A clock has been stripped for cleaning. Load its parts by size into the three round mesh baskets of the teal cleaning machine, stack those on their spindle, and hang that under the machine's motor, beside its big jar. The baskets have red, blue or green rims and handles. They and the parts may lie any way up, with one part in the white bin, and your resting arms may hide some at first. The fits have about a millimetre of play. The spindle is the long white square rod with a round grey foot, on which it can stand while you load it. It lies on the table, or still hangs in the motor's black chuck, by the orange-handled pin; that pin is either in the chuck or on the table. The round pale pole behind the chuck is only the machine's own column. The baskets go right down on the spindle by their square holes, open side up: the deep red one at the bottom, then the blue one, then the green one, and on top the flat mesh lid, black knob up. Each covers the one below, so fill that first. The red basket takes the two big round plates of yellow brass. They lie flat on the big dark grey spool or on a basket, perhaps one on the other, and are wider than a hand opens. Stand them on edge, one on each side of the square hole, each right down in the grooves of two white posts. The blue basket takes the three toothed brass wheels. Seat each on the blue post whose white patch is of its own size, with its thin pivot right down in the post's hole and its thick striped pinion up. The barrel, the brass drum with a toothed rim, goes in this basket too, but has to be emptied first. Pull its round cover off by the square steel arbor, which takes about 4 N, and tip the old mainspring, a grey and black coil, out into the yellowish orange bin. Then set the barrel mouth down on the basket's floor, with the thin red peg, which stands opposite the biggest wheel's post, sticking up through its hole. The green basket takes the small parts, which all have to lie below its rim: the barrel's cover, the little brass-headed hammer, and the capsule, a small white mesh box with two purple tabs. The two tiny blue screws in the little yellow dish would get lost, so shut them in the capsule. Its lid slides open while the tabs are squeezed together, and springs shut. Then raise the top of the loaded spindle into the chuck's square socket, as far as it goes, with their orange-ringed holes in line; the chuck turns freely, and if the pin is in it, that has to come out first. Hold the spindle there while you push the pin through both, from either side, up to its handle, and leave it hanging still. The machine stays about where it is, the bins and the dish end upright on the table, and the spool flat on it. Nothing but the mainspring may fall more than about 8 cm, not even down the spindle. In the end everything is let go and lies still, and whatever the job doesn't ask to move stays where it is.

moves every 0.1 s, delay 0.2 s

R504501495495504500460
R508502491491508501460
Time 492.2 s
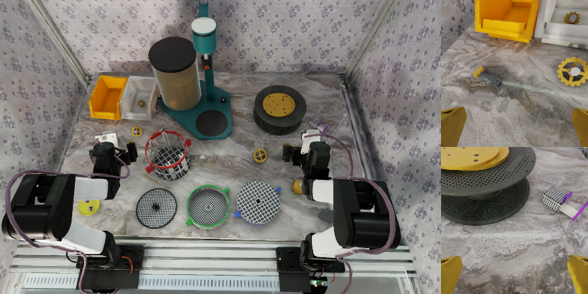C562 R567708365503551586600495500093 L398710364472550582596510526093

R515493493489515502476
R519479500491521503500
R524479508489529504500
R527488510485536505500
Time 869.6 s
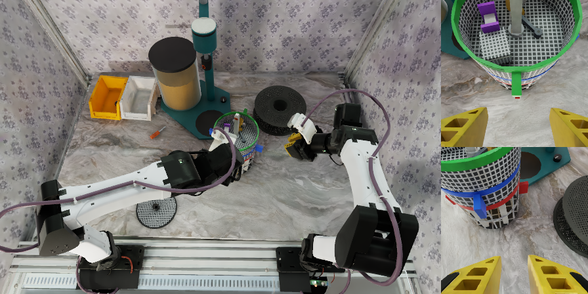C562 R546679350437569537552501586022 L496672329526576560592498462053

L436534471507479499500
L431536471508477500500
L428535472509476499500
L426536472509476499500
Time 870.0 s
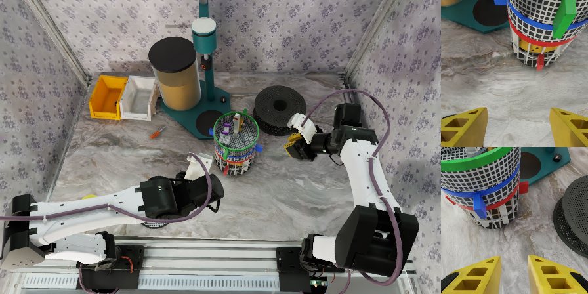C562 R546679350437569537552501586022 L478683317516575564596501474053

L429535473510476498500
L432533474510477498500
L441533478511481499500
L447533482511485501500
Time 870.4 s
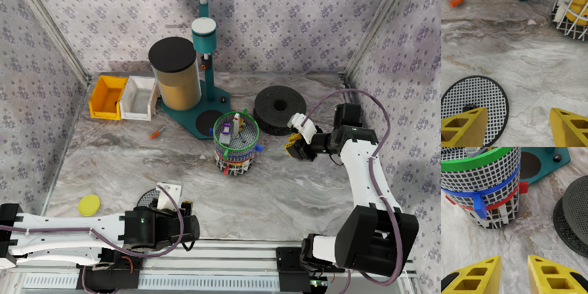C562 R546679350437569537552501586022 L458697304506573568600501490053

L459530490509488500500
L468529497507490500500
L475517509508491500500
L480508515509492500500
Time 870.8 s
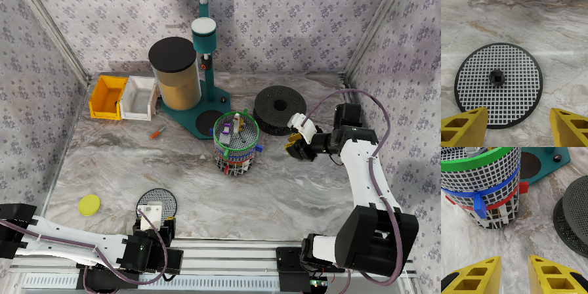C562 R546679350437569537552501586022 L446708298499571570600501500053

L488501514508495499500
L492498512508497500500
L494497510507499501500
L495496509507499501500
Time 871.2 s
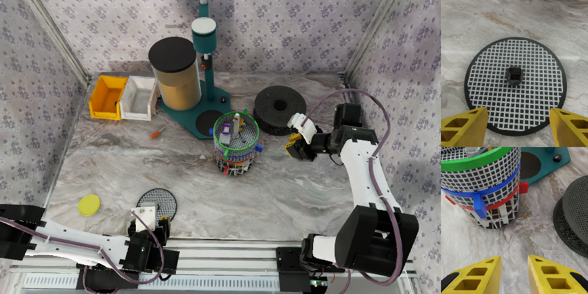C562 R546679350437569537552501586022 L442712299496570571600500506053

L494496509507499502500
L493496509507499502500
L493496508506499502500
L495497505505500502500
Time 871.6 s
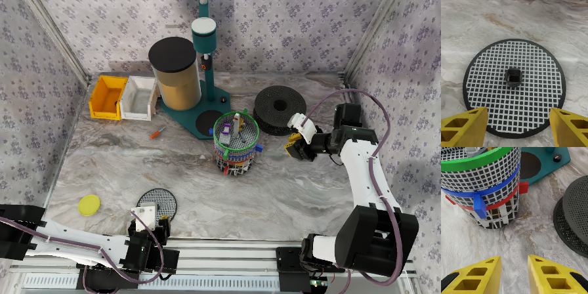C562 R546679350437569537552501586022 L442711300496568573600500506053

L497498503503500501500
L498499501
L498500500
L498501499
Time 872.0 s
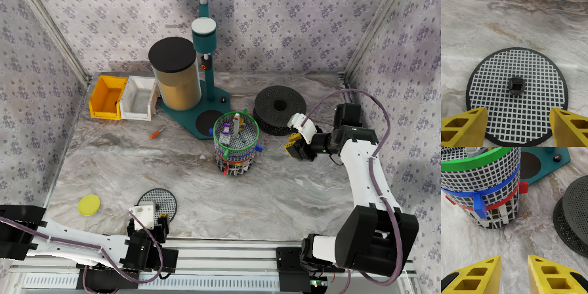C562 R546679350437569537552501586022 L441710302495565576600499507053

L498501499
L498501499
L498501500
L498500500
hold
L504502501499504501500
L508504503499508501500
L508506507499509499500
L510506511499509495500
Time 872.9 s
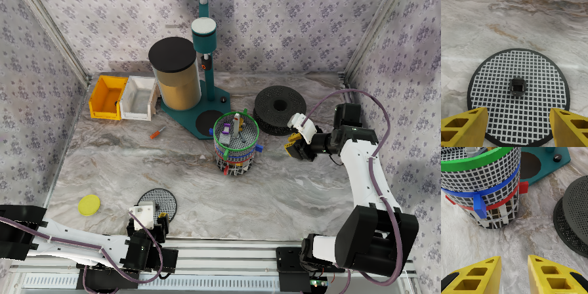C562 R546679350437569537552501586022 L440711302495565576600503505053

L512507512499507493500
L515508511499506493500
L517507512500505494500
L518506513500504493500
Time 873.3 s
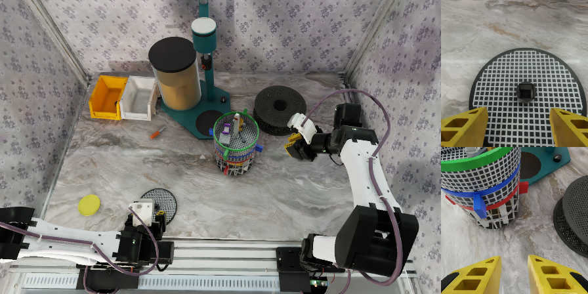C562 R546679350437569537552501586022 L438715305497566575600504500053

L515506513500503494500
L513507512501502496500
L513505510501502495500
L514504508501502494500
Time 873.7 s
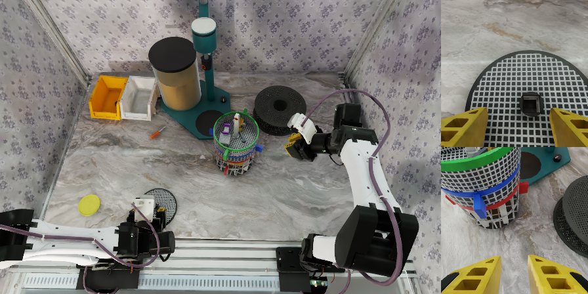C562 R546679350437569537552501586022 L437718309496566575600506500053

L513501507501502493500
L512501505500502493500
L511501503500501494500
L511501501499501494500
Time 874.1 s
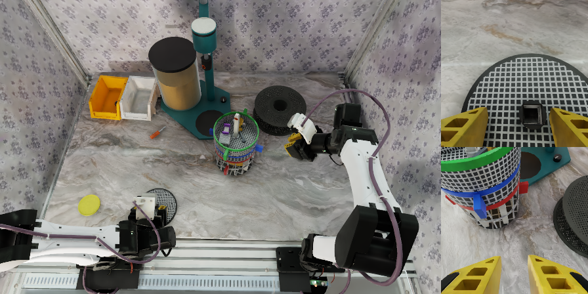C562 R546679350437569537552501586022 L438719311496565576600506500053

L510501501499501494500
L510501501499501495500
L510501500499501495500
L509501500499501495500
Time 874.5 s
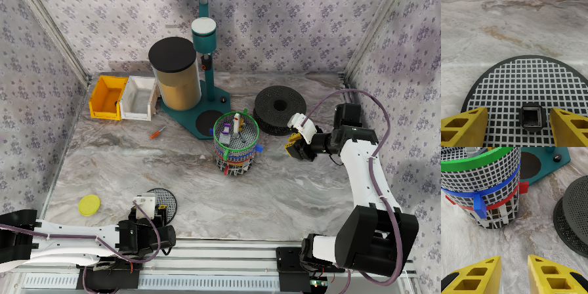C562 R546679350437569537552501586022 L438719311496565576600506500053

L508501500499501496500
L506500500499501497500
L504500500
hold
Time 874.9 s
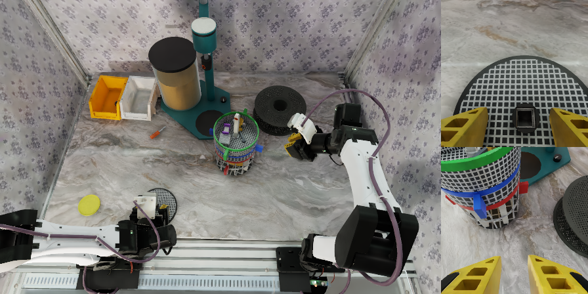C562 R546679350437569537552501586022 L440719311499565576600503499053

hold
hold
hold
L500500499499500499460
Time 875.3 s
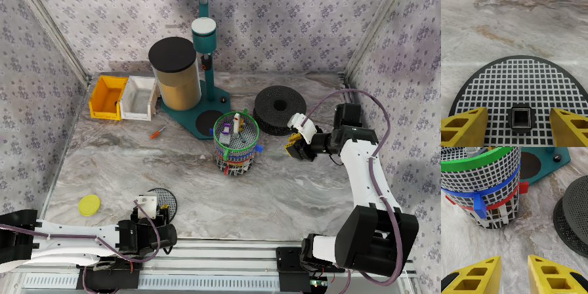C562 R546679350437569537552501586022 L440719311499565576600502499053

L500500499499500499460
L499500500500500500467
L498500500500500501479
L498500500500500501479
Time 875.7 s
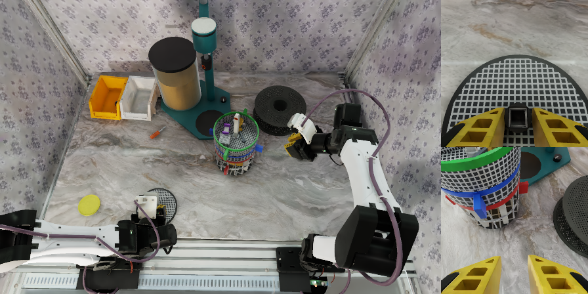C562 R546679350437569537552501586022 L441719311501566575600501499022

L498500500500500501479
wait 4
L495492499500500504490
L491485498499501508490
L496471500499502507490
L505459503499504505490
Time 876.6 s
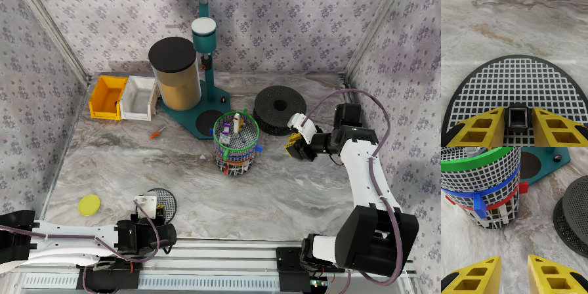C562 R546679350437569537552501586022 L439719311499566575600503498022

L516444510500505502490
L521436514500506502490
L526431518499507505490
L530430519498508507490
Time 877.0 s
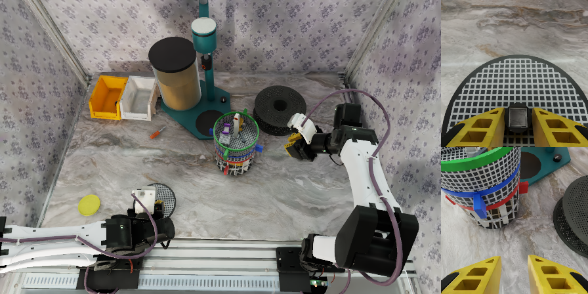C562 R546679350437569537552501586022 L443704313502566575600502496022

L531429520498508507490
L532431520498509507490
L531431520497509506490
L531430519498509504490
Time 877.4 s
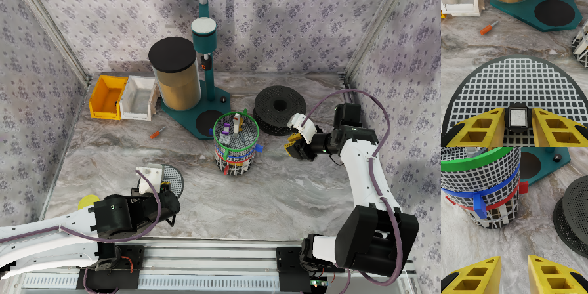C562 R546679350437569537552501586022 L453680321504567574600504491022

L533430520499509503490
L534433519499509502490
L539439522499509501490
L544443524500510499490
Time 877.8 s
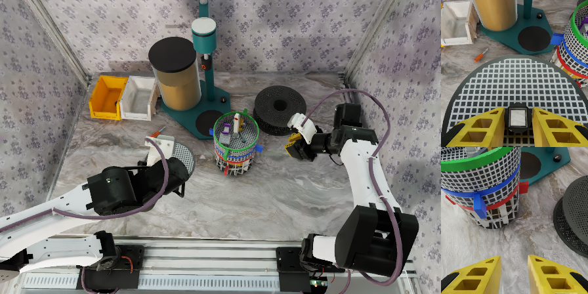C562 R546679350437569537552501586022 L464657328510567574599503484022

L554455530501511497490
L563465536502512496490
L568480541502513498490
L571490544501513499490
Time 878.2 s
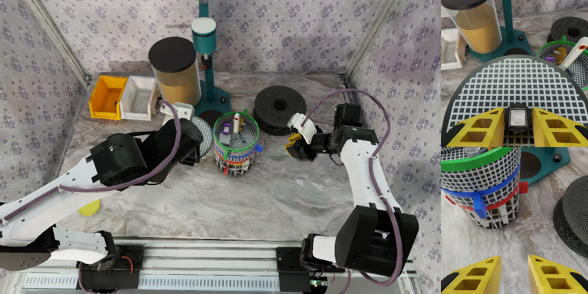C562 R546679350437569537552501586022 L479640337517566573597501476022

L566495542501512499490
L562495539502511498490
L552493531504509495490
L545491527506507492490
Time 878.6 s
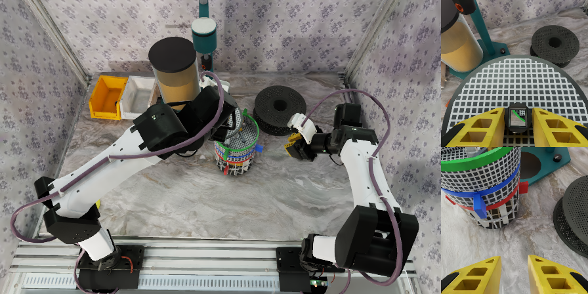C562 R546679350437569537552501586022 L498640351523567571594503467022

L529501516504505494490
L520507510503503495490
L516512507502502496490
L514513506501502496490
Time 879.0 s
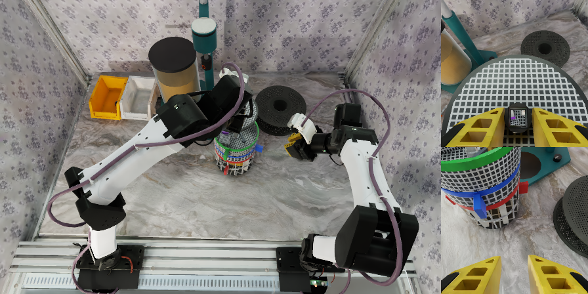C562 R546679350437569537552501586022 L504643356526567570593504463022

L514498506503501493490
L513490505504501492490
L510489503503501493490
L510489503503501494490
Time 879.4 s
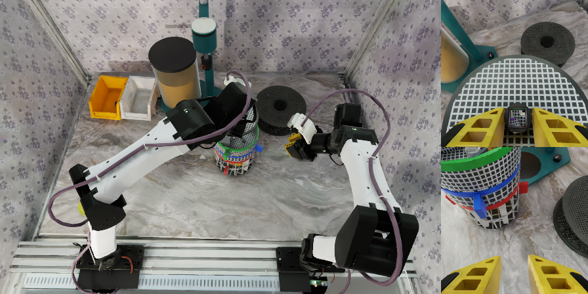C562 R546679350437568537552501586022 L505649356524569569592505462022

L510489503503501494490
L510489503503501494490
L510489503503501494490
L508490503503501495490
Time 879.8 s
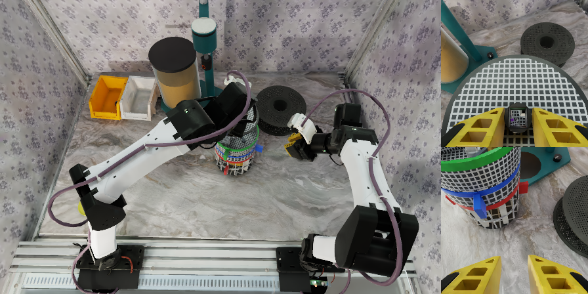C562 R546679350437569537552501586022 L506649356525568569592505462022

L506492502502501496490
L504494501501501497490
L502496500
L501497500
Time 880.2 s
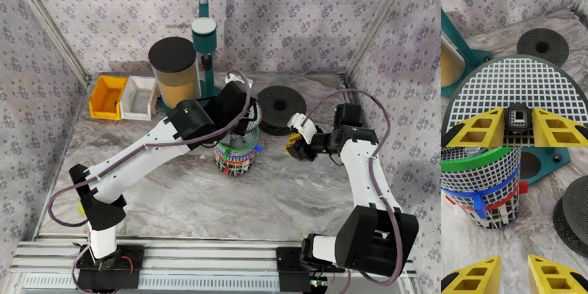C562 R546679350437569537552501586022 L508647357528566570592502461022

L500497500
L499497500
L499497500
L499497500
L499498500
hold
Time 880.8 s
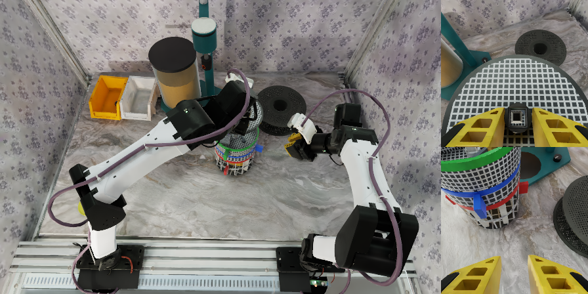C562 R546679350437569537552501586022 L508646357529566570592501461022

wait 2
L500500501501499500490
L500500502501499499490
L499503502
L498506502501498500490
L497509501
L496509500500499501490
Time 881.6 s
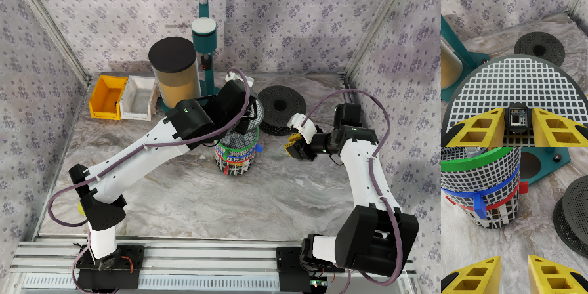C562 R546679350437568537552501586022 L509646357530565570592500461022

L496505499
L496501499
L496498499
L495499499
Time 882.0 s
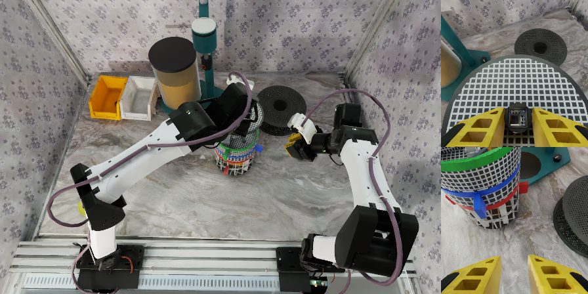C562 R546679350437568537552501586022 L509649357529566570592501461022

L496500499
L496500500
L498501501
L498502501
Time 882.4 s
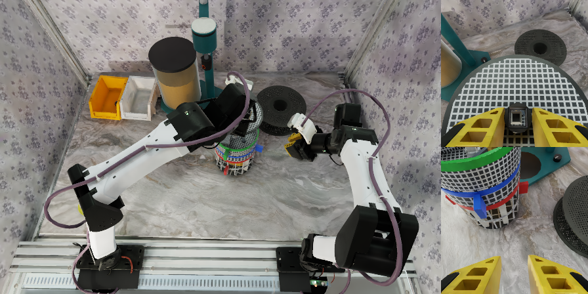C562 R546679350437568537552501586022 L508648357529565570592501461022

L498502501
hold
L499499501
L499498501
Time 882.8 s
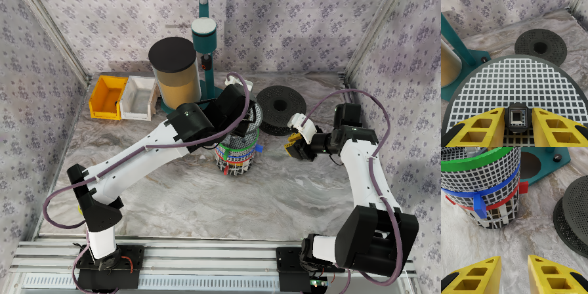C562 R546679350437568537552501586022 L508649357529565570592501461022

L499499501
L499498501
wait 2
L500499501
L502499502500500499490
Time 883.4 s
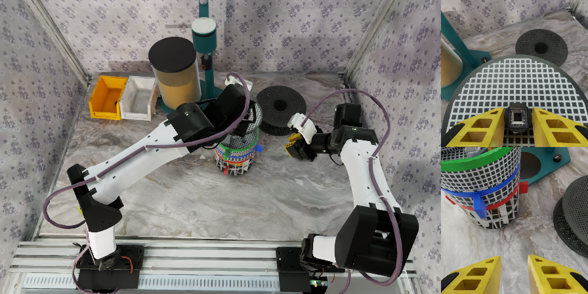C562 R546679350437568537552501586022 L508649357529565570592501461022

L501503501
L501506501
L501508500
L500509499499500500490
L501506499
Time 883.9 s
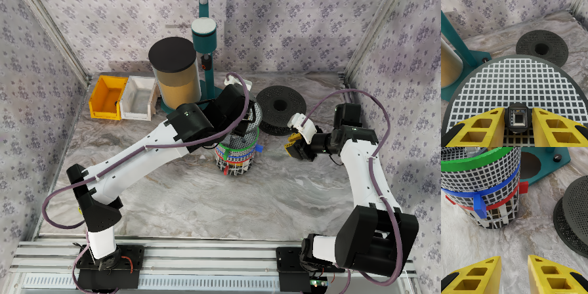C562 R546679350437568537552501586022 L508650358529565571592501462022

L501504499
L501504499
L501504499
L500504499
L500504499
L500503499
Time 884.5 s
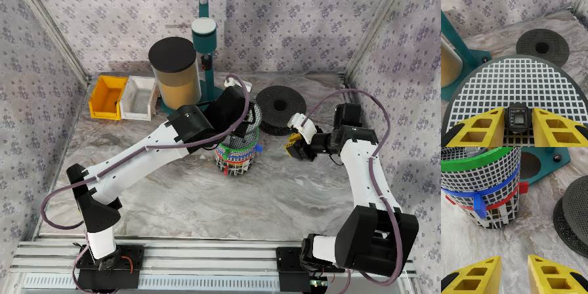C562 R546679350437568537552501586022 L508650358529565571592501462022

L500503499
L500503499
L500503499
L500503499
L500503499
L500503499
L500502499
L500502499
L500502499
hold
L500502499
L500502499
L500502499
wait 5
